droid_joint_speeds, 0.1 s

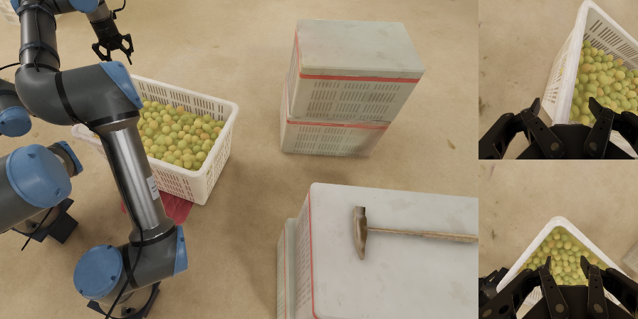R joints -48 -135 -40 -106 85 0, 554 298 389, -3 -20 -98, 82 -57 9, 56. L joints -32 -44 -154 -68 57 35, 320 294 285, 53 -13 -83, 44 -80 41, 88. Camera 42 -585 1073, 48 32 -82, 56 -83 0

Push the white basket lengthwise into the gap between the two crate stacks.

[0.16, -0.17, 0.37, -0.30, -0.11, 0.73, 0.36, 0.00, 0.00, 0.00, 0.00, 0.00, 0.00, 0.00]
